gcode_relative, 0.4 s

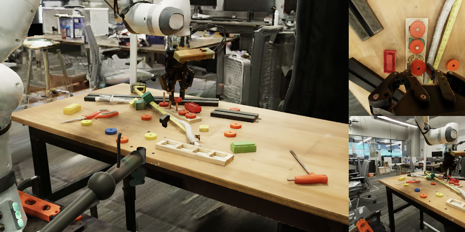R 698 -27 63, 2 -1 -100, -93 36 -2, 35. Camera -446 -809 437, 78 54 -30, 57 -82 0

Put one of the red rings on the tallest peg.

G91 G1 X14.1 Y29.2 Z19.6 A0.0 B-0.1 C-0.2 S12.5
